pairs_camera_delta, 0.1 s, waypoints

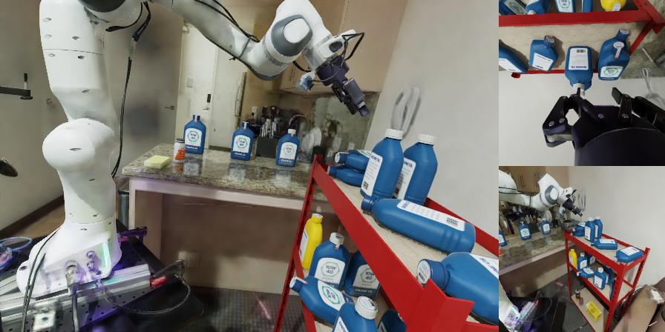R 309 -149 685, 61 78 16, 9 -27 96, 74. Camera 342, 15 -95 -27

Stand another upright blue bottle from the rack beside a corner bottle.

position x=+27 y=+1 z=-31 rotation rx=-1.3 ry=+5.9 rz=+2.7 grip=-1
